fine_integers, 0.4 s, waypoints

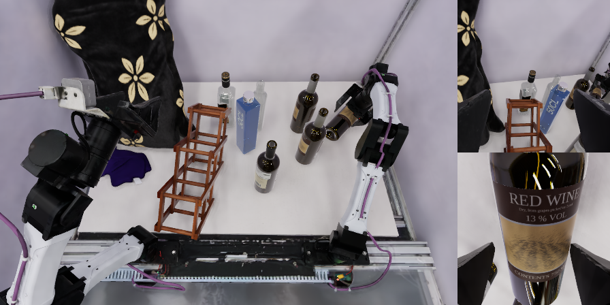R 520 -427 60, 31 1 -95, -67 -70 -23, 84. L 213 214 538, 94 -30 16, -33 -93 19, 84. Camera -160 12 968, 49 3 -87, 1 -100 -3
51955,-42726,6033,-27499,11418,-4309,8396,21320,21356,53778,18241,-1082,20745,8440

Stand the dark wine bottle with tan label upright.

52196,-42691,2835,-27648,11525,-3855,8440,21308,21350,53807,18228,-1084,20747,8440
